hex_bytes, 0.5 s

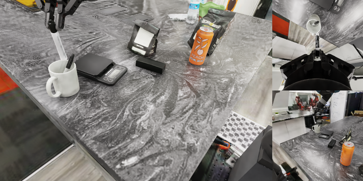R -193 171 451, -7 79 -61, 99 0 -11, 15. Camera 416, 4 65 76, 100 -6 0

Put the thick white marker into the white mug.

8E97FD8CB800800800FFF
